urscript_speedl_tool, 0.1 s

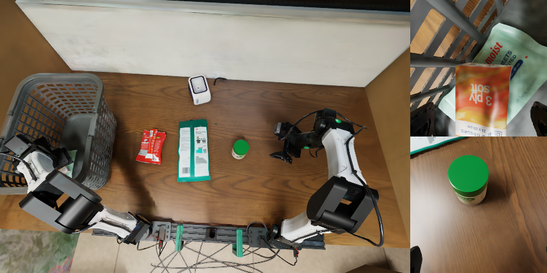R 288 744 294, -62 76 19, 30 0 96, 97. L -572 804 226, -36 92 19, 77 18 62, 75. Camera 908, 2 92 40, 100 -2 0

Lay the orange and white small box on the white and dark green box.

speedl(in_tool([0.000, 0.000, 0.000, 0.00, 0.00, 0.00]), a=5) # right
rq_move(2) # right
speedl(in_tool([-0.003, 0.001, 0.027, 0.00, 0.00, 0.00]), a=5) # left
rq_move(61) # left
